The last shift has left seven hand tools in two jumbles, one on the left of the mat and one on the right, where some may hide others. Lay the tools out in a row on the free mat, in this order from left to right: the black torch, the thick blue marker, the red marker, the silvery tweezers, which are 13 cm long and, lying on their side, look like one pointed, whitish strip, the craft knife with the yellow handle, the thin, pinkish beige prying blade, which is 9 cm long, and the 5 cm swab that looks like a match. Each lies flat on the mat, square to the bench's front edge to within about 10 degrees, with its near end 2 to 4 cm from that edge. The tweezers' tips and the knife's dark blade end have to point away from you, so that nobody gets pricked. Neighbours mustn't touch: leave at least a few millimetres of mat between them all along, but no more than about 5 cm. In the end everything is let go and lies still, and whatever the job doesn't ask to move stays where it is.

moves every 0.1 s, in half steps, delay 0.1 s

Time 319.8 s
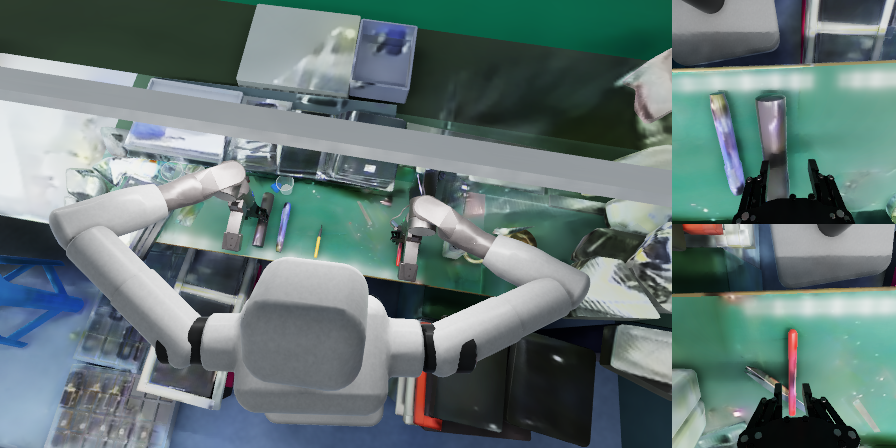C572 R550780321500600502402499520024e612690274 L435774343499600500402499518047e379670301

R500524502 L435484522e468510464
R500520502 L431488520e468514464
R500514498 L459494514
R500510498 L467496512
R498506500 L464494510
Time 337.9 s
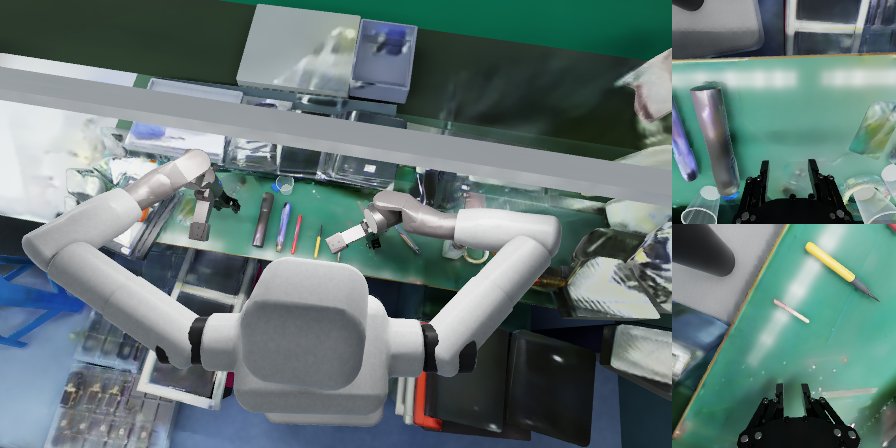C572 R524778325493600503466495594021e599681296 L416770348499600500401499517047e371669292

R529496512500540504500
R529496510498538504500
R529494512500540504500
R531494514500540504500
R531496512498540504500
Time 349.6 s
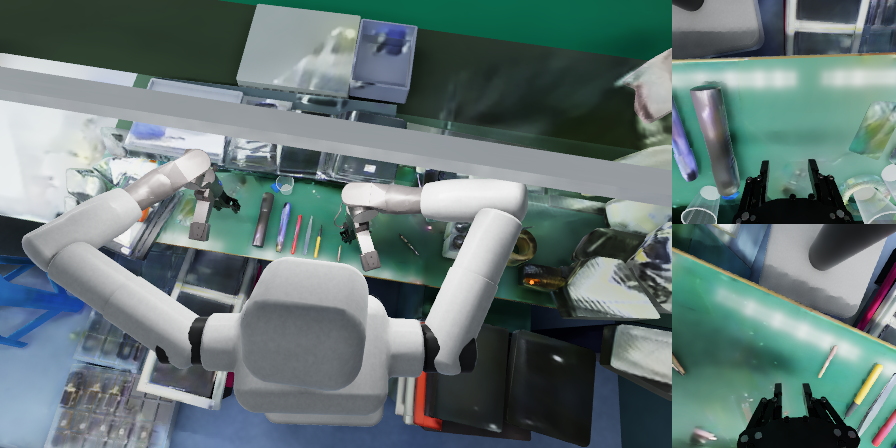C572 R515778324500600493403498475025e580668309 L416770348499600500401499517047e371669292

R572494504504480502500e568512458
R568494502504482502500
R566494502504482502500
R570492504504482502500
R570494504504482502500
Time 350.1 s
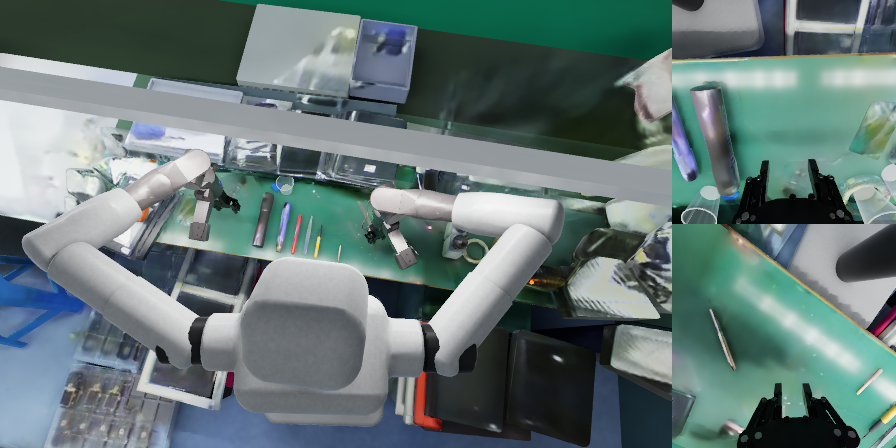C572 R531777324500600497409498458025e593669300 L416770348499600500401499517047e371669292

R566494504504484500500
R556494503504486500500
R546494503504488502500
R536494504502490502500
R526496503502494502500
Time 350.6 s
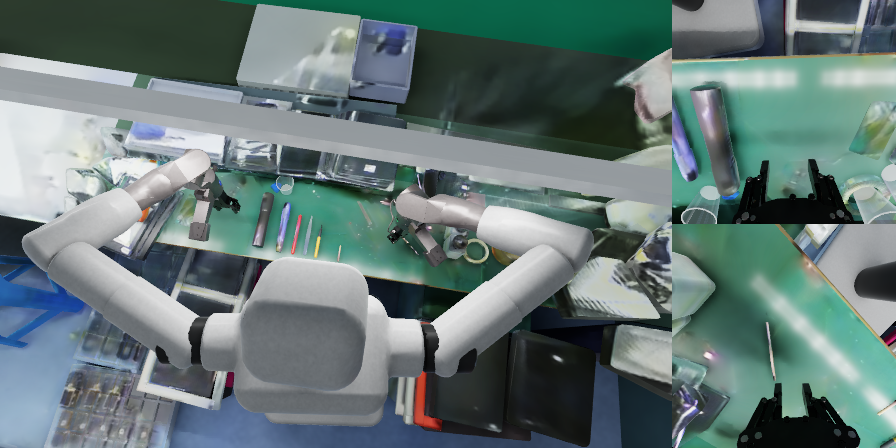C572 R547776324500600499417499444025e605671288 L416770348499600500401499517047e371669292

R522498503502494500500
R520498501502494500500e505488488
R516496503e504484492
R518496505504496500500
R516496505
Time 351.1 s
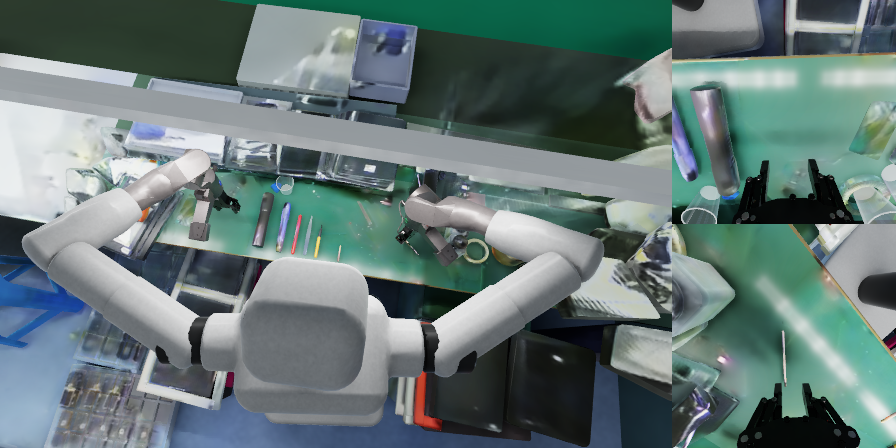C572 R553775324499600500420499440025e608670284 L416770348499600500401499517047e371669292

R516498501500496500500
R514498503502496500500
R508496506e500490498
R502496504e496488504
R500496506
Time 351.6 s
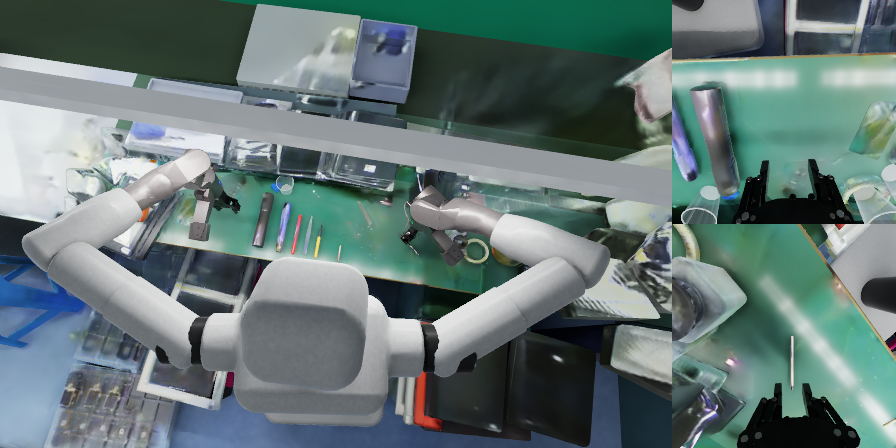C572 R556775324498600501421499438025e609670281 L416770348499600500401499517047e371669292

R498498504
hold
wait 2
R502518502500498500500
R504534500500496500500
R504534496
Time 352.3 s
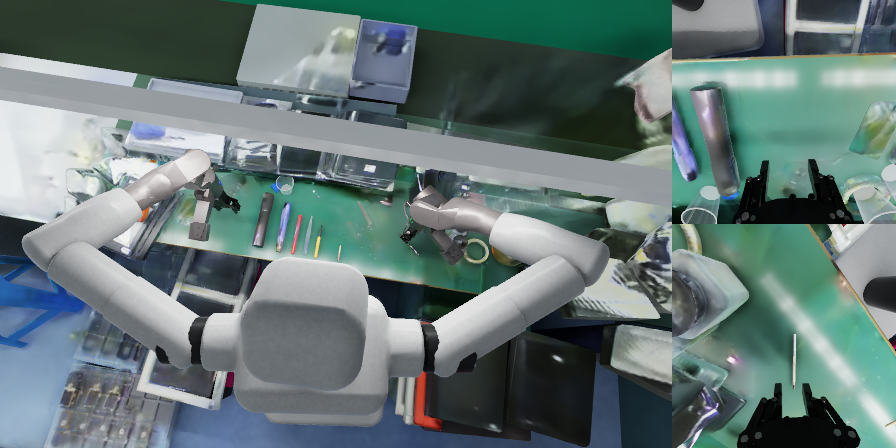C572 R556777325499600502422500437025e609669282 L416770348499600500401499517047e371669292

R502530494
R502526498
R502522496
R502518496
R506514500
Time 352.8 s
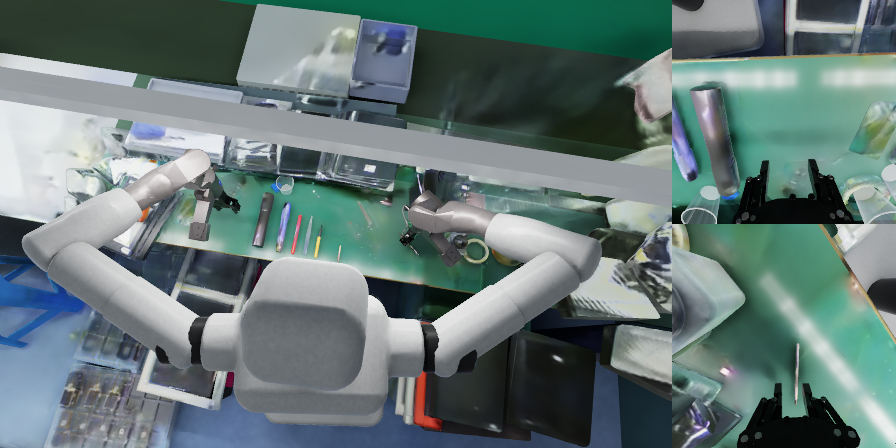C572 R556783325499600502423500437025e608672284 L416770348499600500401499517047e371669292

R510510503
R510506507
R510502507
R506502504
R504500502
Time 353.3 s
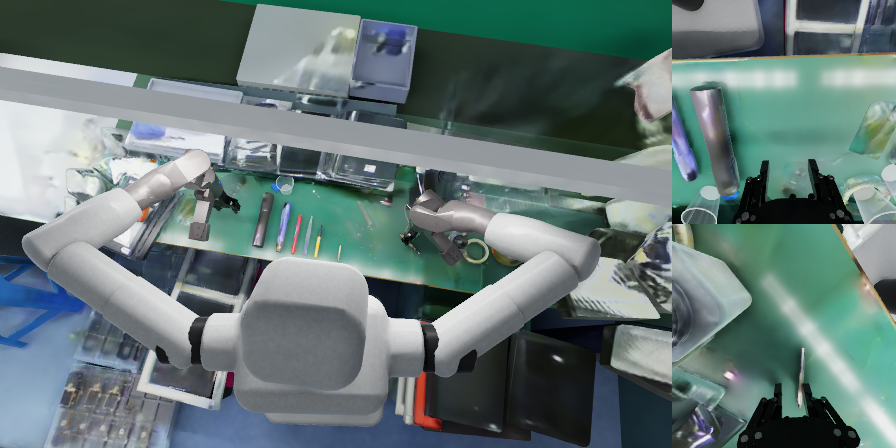C572 R558785326498600501423500437025e607672285 L416770348499600500401499517047e371669292

hold
hold
hold
R498506492500498498500
R491510484500496498500
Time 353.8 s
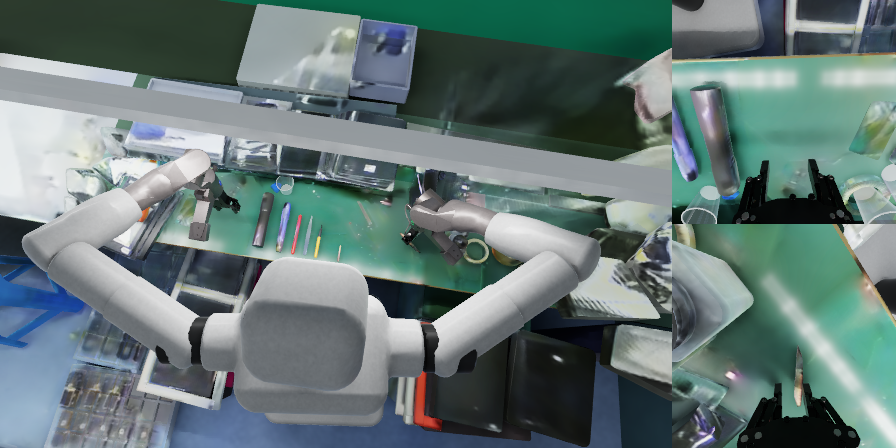C572 R558785327499600502423500437025e607672285 L416770348499600500401499517047e371669292

R489516485
R494518492
R500512498500500500476
R502506498500500500476
R504504498500500500488
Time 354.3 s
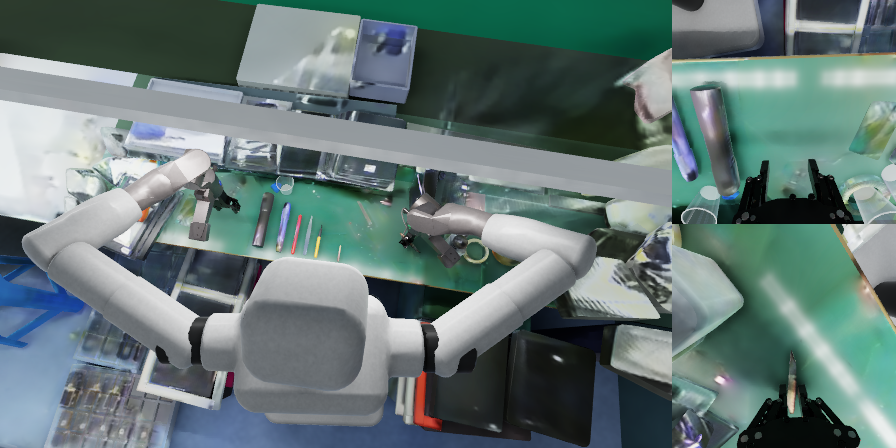C572 R556787325499600502424500435012e607673286 L416770348499600500401499517047e371669292

R502502498500500500492
R502502498500500500492
R502502500500500500492
R502494498
R502484498
R500468500
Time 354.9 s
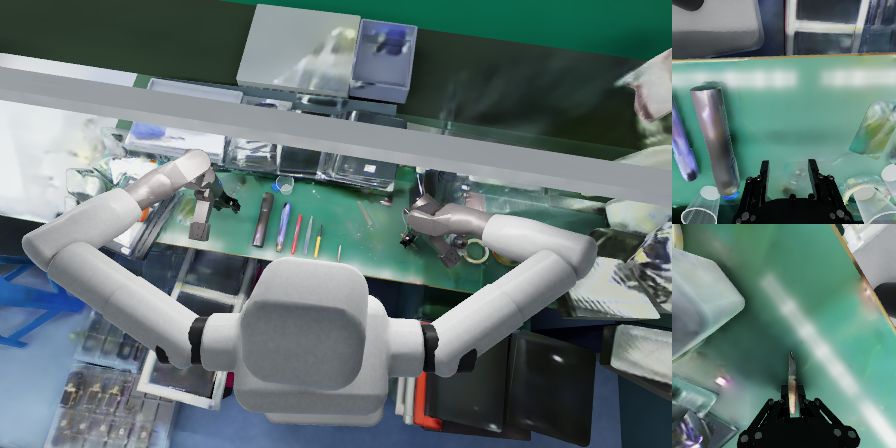C572 R557787324499600501424500435010e607673285 L416770348499600500401499517047e371669292

R498456502
R496468506
R496488506
R498496502
hold
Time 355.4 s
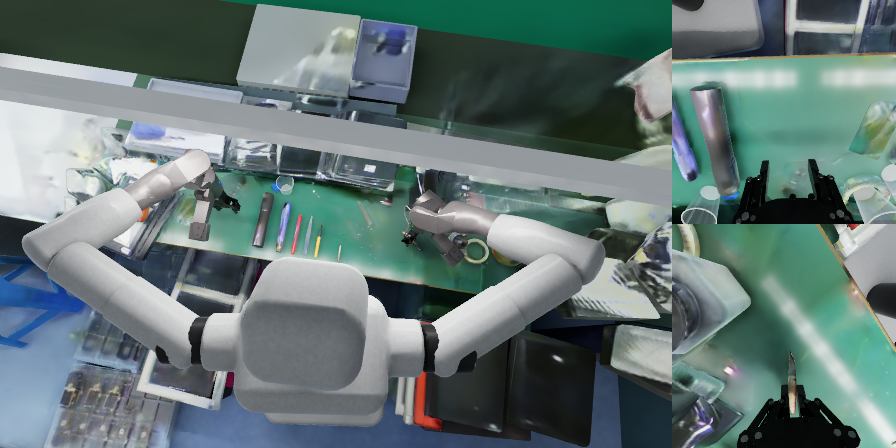C572 R557781324499600502424500435010e608671284 L416770348499600500401499517047e371669292

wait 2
R476498499500510500492
R454498499500518500492
R434500500500520500492
R428502500500524500492
R436500500500522500492
R436500498500522500492
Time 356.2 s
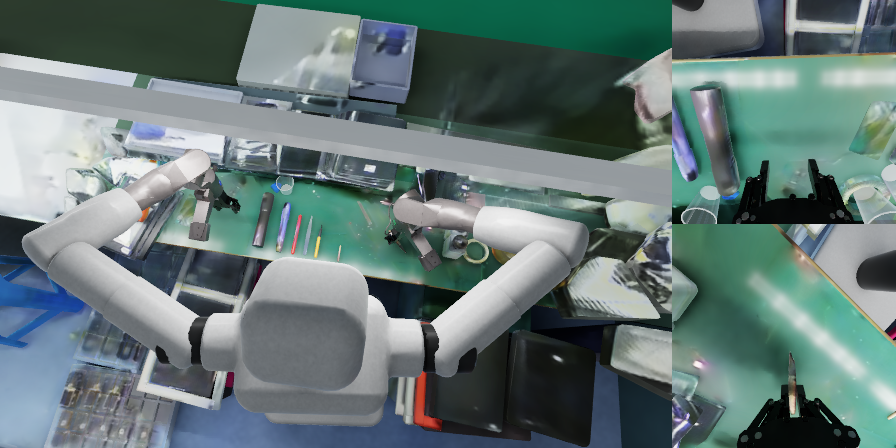C572 R544781325499600502412500452010e602671292 L416770348499600500401499517047e371669292

R430500500500524500493e464518540
R434500498500520500492e466522536
R430502498498522500492
R428502498500526500493
R432500502502522500493
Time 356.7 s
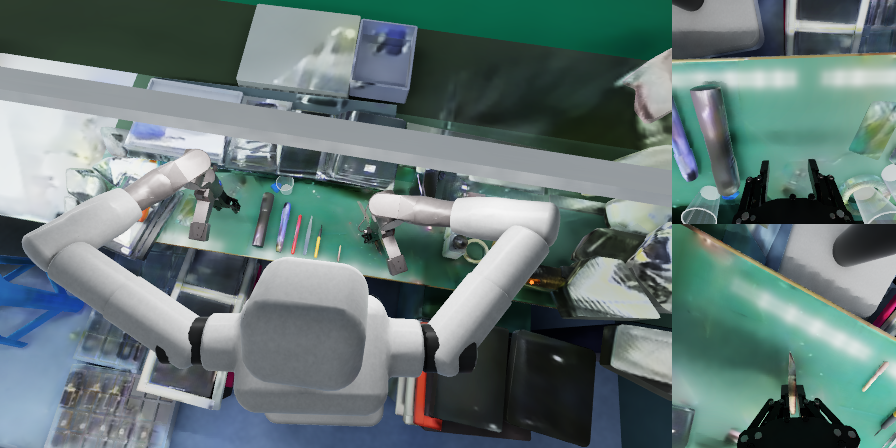C572 R527780325500600501404500473010e593673301 L416770348499600500401499517047e371669292

R434500498500522500493
R428500500500526500493
R432500498500522500493
R432502498500522500493
R428502498500524500493
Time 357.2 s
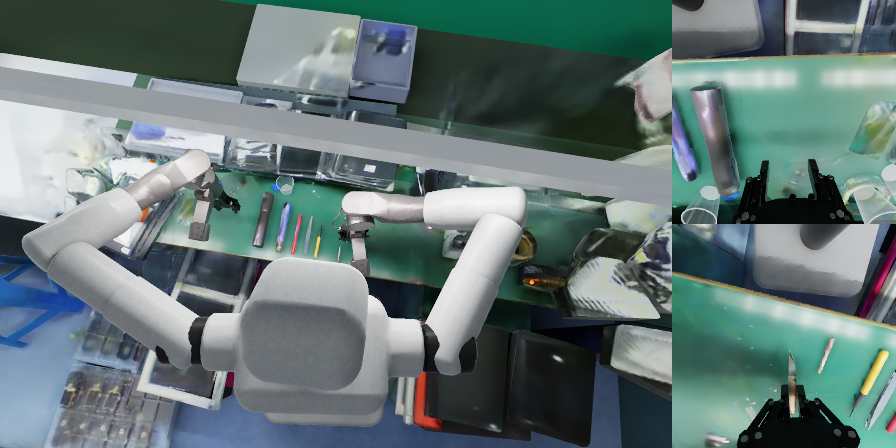C572 R511780325500600502400500496010e581676309 L416770348499600500401499517047e371669292

R430500498500522500493
R460500498500512502492
R470508498500510502493e467490512
R468514500500512500492e459490514
R470514502500510498493
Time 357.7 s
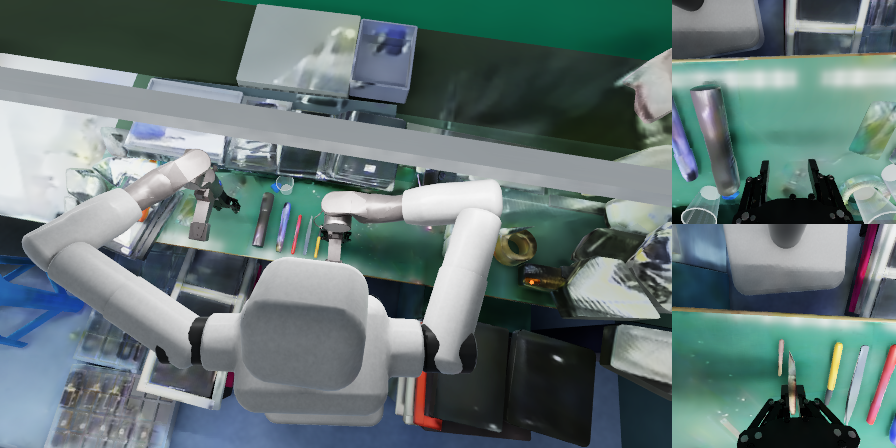C572 R498781324500600501401499512010e571678314 L416770348499600500401499517047e371669292

R476512501500508500493
R486514499
R492516498e482496505
R498518500e482492505
R502516502
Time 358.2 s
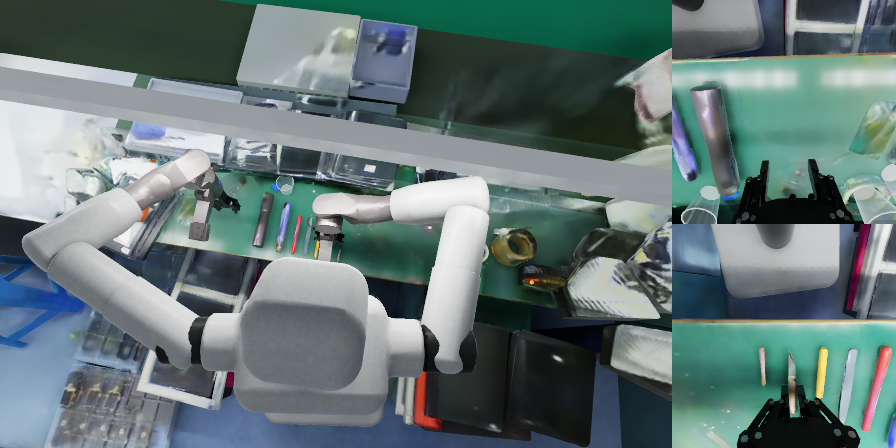C572 R494784324500600501401499517010e565678316 L416770348499600500401499517047e371669292

R502514502
R500512500
R500510500
R498506500500500500514
R498502500500500500514
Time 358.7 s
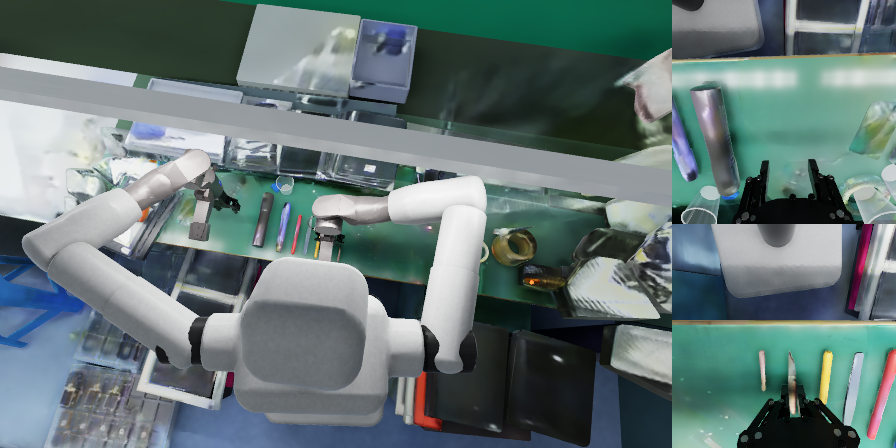C572 R494787324500600501401500517010e564678316 L416770348499600500401499517047e371669292

R500500500500500500511
hold
hold
R504502500
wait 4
R504480500
R506456500
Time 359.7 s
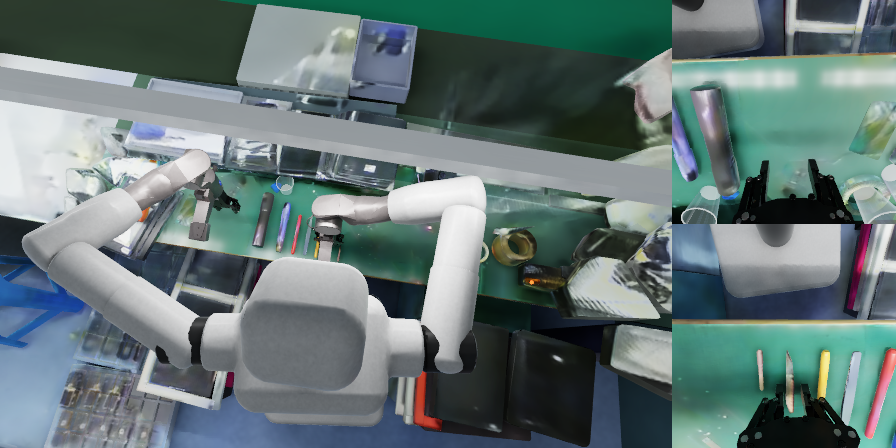C572 R494786324500600501401500517021e565678316 L416770348499600500401499517047e371669292

R528454500502500500508
R554466499502500500508
R564476496500500500505
R562480497500500500509
R556484497502500500508
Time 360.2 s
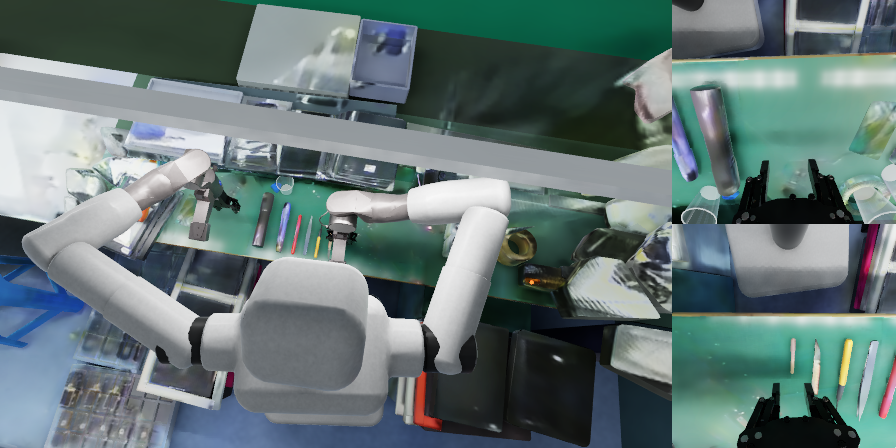C572 R503779323501600501401501517029e573672313 L416770348499600500401499517047e371669292

R546486497502500502505
R538488498
R528492500e521480485
R522494499500502500505e513482489
R520494499500500500505
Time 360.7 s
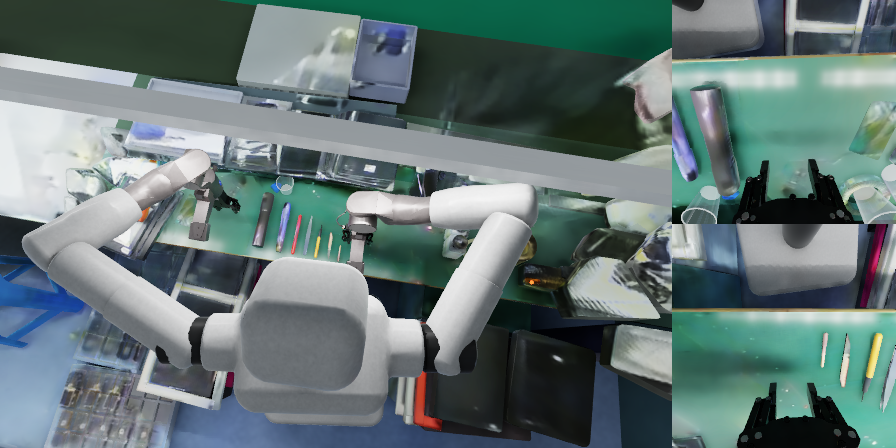C572 R515776322500600501401500517037e584668307 L416770348499600500401499517047e371669292

R516494499
R514494501
R512494501
R512496501
R512496501
